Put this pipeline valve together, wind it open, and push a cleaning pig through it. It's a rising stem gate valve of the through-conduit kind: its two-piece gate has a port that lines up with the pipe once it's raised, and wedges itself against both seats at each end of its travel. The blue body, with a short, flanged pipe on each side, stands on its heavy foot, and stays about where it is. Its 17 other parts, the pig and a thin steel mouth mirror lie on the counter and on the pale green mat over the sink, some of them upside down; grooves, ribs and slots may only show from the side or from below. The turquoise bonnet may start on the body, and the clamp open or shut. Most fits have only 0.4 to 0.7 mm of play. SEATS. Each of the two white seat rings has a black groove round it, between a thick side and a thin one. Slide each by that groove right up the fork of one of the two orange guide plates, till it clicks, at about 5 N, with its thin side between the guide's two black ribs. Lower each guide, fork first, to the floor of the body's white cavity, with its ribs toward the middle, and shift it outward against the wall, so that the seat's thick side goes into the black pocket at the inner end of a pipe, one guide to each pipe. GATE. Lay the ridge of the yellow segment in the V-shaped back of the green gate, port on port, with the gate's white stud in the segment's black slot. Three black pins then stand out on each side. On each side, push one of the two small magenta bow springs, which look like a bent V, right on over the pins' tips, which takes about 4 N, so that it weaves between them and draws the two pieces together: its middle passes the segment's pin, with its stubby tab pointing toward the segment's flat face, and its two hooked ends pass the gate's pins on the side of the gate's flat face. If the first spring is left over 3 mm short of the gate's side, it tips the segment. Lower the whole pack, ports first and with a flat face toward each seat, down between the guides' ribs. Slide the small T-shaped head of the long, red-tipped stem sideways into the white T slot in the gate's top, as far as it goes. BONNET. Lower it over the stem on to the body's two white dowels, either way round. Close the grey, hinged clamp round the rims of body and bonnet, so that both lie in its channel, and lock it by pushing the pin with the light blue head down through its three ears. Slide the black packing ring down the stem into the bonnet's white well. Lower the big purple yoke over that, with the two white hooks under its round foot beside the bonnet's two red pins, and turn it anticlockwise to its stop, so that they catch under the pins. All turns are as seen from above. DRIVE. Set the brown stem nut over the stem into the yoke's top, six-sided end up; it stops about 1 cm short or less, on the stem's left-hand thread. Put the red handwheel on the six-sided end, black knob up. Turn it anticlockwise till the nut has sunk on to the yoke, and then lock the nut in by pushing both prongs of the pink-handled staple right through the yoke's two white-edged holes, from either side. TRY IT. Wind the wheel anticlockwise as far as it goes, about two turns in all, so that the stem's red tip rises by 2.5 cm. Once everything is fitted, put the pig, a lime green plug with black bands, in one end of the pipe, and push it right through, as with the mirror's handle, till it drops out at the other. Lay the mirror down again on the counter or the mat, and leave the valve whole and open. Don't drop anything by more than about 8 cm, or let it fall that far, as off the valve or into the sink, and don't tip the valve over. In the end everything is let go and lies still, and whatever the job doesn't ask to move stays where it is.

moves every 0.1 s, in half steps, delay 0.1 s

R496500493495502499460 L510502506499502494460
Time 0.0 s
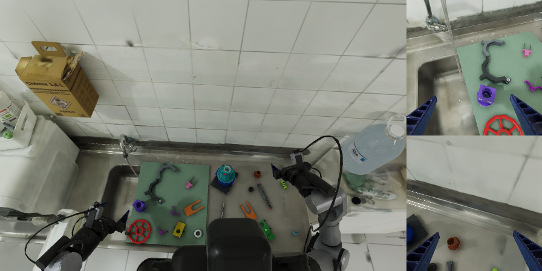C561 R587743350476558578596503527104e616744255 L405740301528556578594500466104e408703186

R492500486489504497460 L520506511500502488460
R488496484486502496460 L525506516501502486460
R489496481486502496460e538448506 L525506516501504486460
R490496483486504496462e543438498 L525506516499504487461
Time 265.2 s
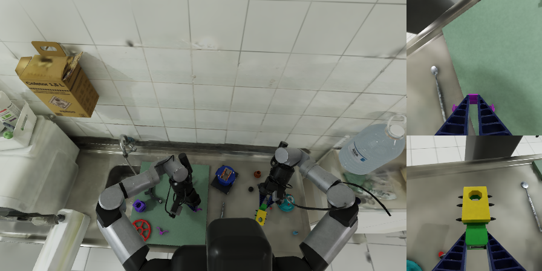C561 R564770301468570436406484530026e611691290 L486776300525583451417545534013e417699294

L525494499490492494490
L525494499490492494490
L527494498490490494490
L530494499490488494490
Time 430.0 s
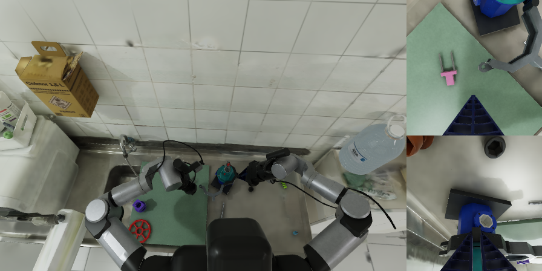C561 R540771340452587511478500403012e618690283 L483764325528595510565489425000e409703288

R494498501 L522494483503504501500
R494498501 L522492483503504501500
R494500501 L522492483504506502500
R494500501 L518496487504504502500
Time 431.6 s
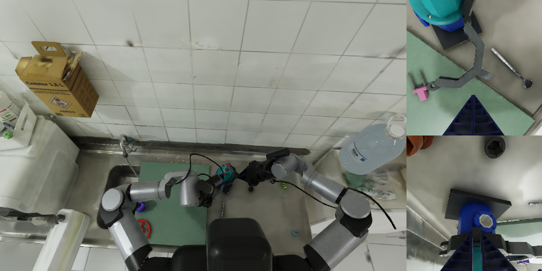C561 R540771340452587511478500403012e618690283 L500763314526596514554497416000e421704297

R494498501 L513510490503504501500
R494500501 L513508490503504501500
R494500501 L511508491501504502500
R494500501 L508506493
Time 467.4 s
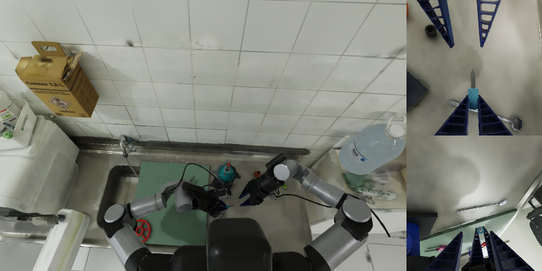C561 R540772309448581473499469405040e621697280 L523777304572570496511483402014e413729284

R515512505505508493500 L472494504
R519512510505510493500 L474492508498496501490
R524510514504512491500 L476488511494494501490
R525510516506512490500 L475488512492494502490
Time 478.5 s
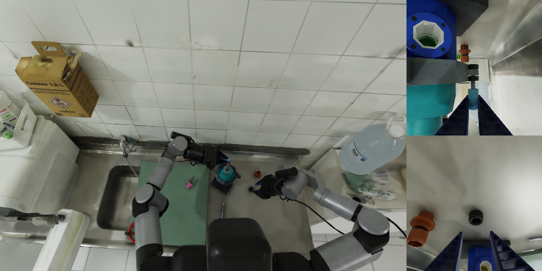C561 R561782328468593516454500411040e627690269 L529762358586550494507499600013e445722302

L500508500
L500508500
L500508500
L500506500
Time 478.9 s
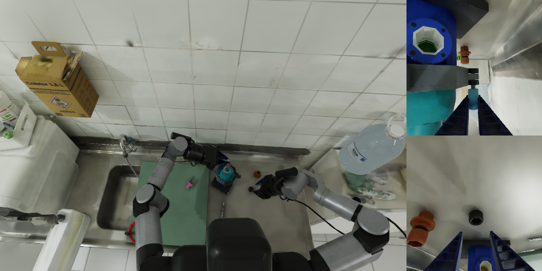C561 R561782328468593516454500411040e627690269 L529763358586550494508499600013e446722302

L499508498
L499508498
L500508500
L500504500
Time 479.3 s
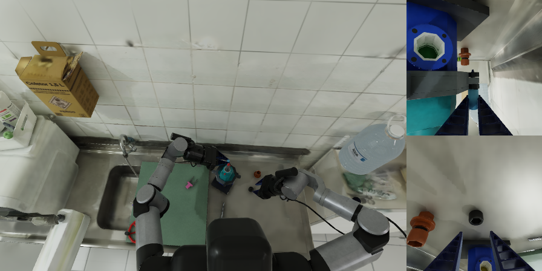C561 R561782328468593516454500411040e627690269 L529764358587550494507499600013e446723302

hold
hold
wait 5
L498502501499500503514
L498502501499500503506
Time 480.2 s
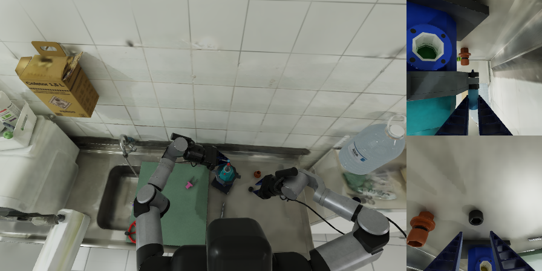C561 R561782328468593516454500411040e627690269 L529764358586550494507499600015e446723302

hold
L504494500
L503494501
L502496499
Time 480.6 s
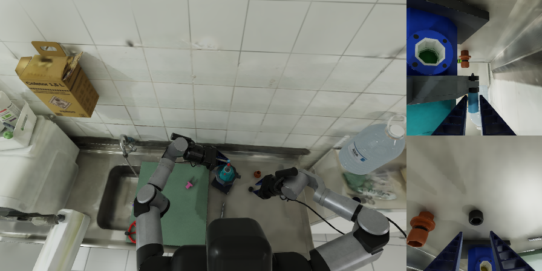C561 R561782328468593516454500411040e627690270 L529765358586551494507500600019e446722302

hold
R497508499
R496514500
R494516501
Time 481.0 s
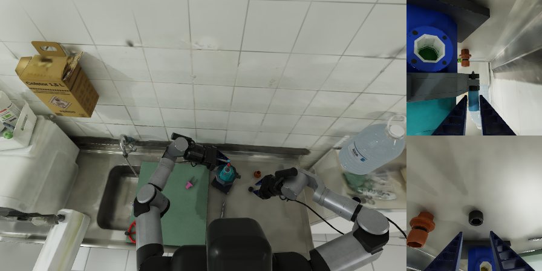C561 R560783328468593516454500411040e626690270 L529765358586551494508499600019e446722302

R497514502
R497512502
R497512502
R497506502
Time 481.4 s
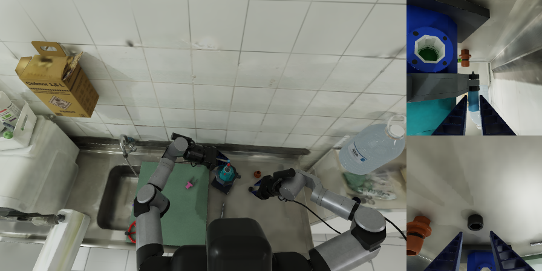C561 R560786328468593516454500411040e626692271 L529765358586551494508500600019e446722302

R498506501
R498508501
R498510501
R498508501
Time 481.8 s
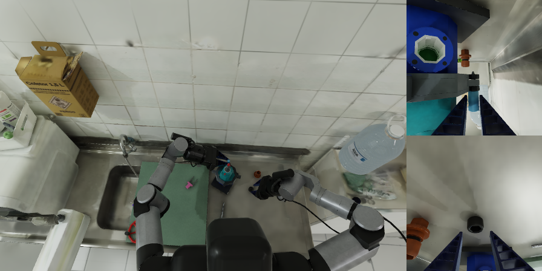C561 R559787329468593516454500411040e626692272 L529765358586551494507500600019e446722302

R497506502
R497508502
R498508501
R498506501
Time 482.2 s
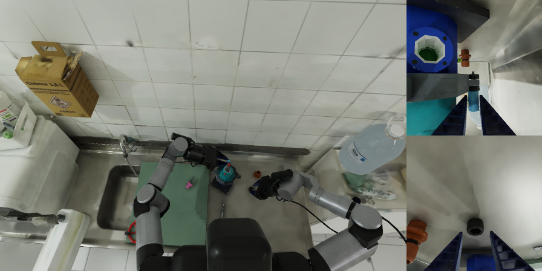C561 R559788329468593516454500411040e625693273 L529765358586551494507500600019e446722302

R499506503
R499508503
R498508501
R497508502
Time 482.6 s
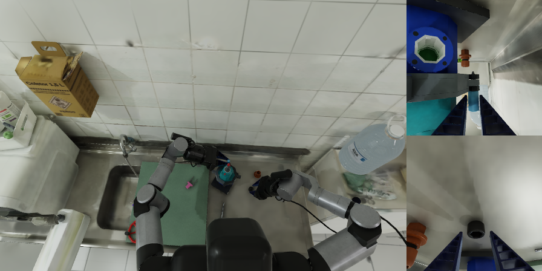C561 R558790329468593516454500411040e625694273 L529765358586551494507500600019e446722302

R497506502
R498504501
hold
R500502500499502498460
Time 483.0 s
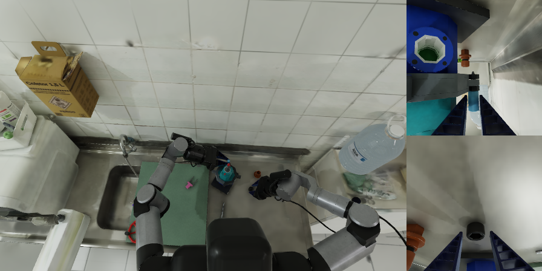C561 R558790329468593516454500411040e625695274 L529765358586551494507500600019e446722302

R500500500499502498460
R500500500500498500475
R500500500500498500476
R501500502500502500476
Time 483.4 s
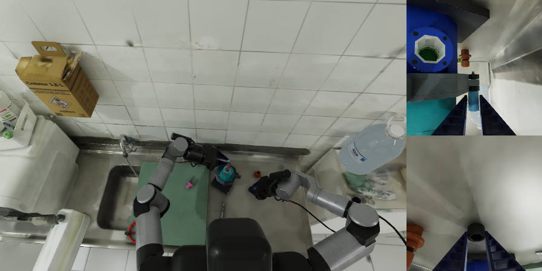C561 R558791329469594516454500411026e625695274 L529765358586551494507500600019e446722302

hold
hold
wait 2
R500488500 L491492501
R499476503 L481486504
